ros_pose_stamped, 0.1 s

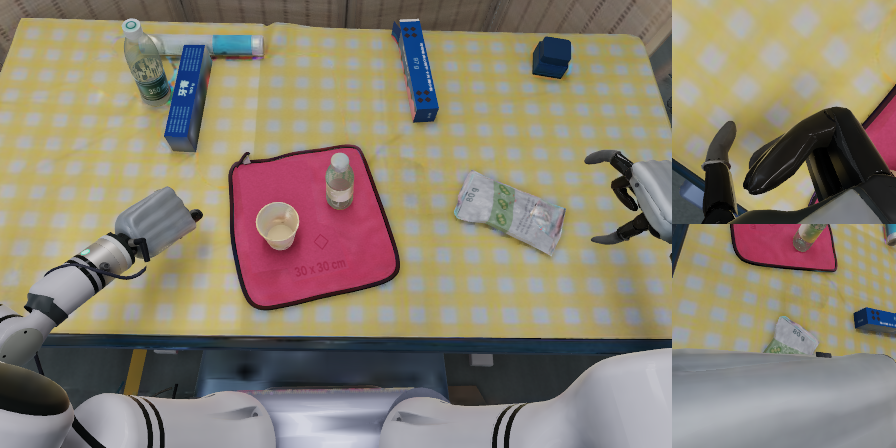R 332 -389 228, 27 57 -78, 92 10 39, 104, tips -18 68 140, -23 160 135, -30 87 92, -42 91 72, -59 88 68. L 330 281 73, 15 13 -98, 67 -74 0, 91, tips 10 70 137, 23 150 139, 32 81 94, 39 80 74, 53 87 60. Camera 12 13 855, 40 -3 -92, 1 -100 4
right_pose: {position: {x: 0.3322, y: -0.3886, z: 0.2277}, orientation: {x: -0.588, y: -0.737, z: -0.323, w: 0.077}}
right_gripper: {position: 0.1040}
right_thumb: {thumb_x: -0.0183, thumb_y: 0.0679, thumb_z: 0.1405}
right_index: {index_x: -0.0233, index_y: 0.1604, index_z: 0.1353}
right_middle: {middle_x: -0.0299, middle_y: 0.0867, middle_z: 0.0921}
right_ring: {ring_x: -0.0418, ring_y: 0.0915, ring_z: 0.0715}
right_little: {little_x: -0.0591, little_y: 0.0884, little_z: 0.0683}
left_pose: {position: {x: 0.3303, y: 0.2807, z: 0.0732}, orientation: {x: -0.929, y: -0.356, z: -0.095, w: 0.035}}
left_gripper: {position: 0.0911}
left_thumb: {thumb_x: 0.0104, thumb_y: 0.0704, thumb_z: 0.1369}
left_index: {index_x: 0.0227, index_y: 0.1503, index_z: 0.1393}
left_middle: {middle_x: 0.0318, middle_y: 0.0811, middle_z: 0.0937}
left_ring: {ring_x: 0.0388, ring_y: 0.0803, ring_z: 0.0739}
left_little: {little_x: 0.0531, little_y: 0.0869, little_z: 0.0597}

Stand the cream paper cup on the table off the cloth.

left_pose: {position: {x: 0.3361, y: 0.2446, z: 0.1005}, orientation: {x: -0.929, y: -0.356, z: -0.095, w: 0.034}}
left_gripper: {position: 0.0994}
left_thumb: {thumb_x: 0.0105, thumb_y: 0.0695, thumb_z: 0.1373}
left_index: {index_x: 0.0226, index_y: 0.1513, index_z: 0.1391}
